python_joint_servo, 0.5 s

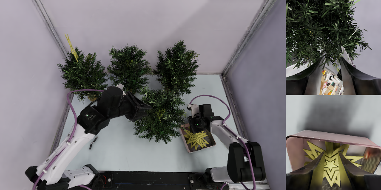R joints 5 86 46 -27 -10 -15, 286 -263 38, 36 20 -91, 37 -93 -6, 30. L joints -38 74 89 -46 14 -81, 240 28 372, 50 -70 -51, 29 -42 86, 37. Camera -82 33 980, 55 2 -84, 2 -100 -1
right.servo_j([0.082, 1.508, 0.804, -0.477, -0.172, -0.260])
right.gripper.move(0.030)
left.servo_j([-0.660, 1.297, 1.546, -0.810, 0.246, -1.406])
left.gripper.move(0.037)

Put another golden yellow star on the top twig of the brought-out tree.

right.servo_j([0.098, 1.557, 0.784, -0.404, -0.180, -0.249])
left.servo_j([-0.664, 1.314, 1.528, -0.802, 0.240, -1.405])
left.gripper.move(0.000)
